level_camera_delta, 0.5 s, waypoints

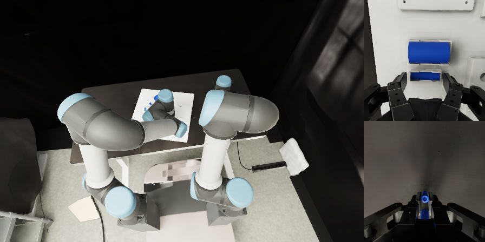R 200 1037 713, 0 100 0, 99 0 -14, 12. L -99 1041 629, 0 100 0, 15 0 99, 58. Camera 1076, -2 85 53, 100 2 0

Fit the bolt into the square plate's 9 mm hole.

R480445498500492500488 L471443508499512500499
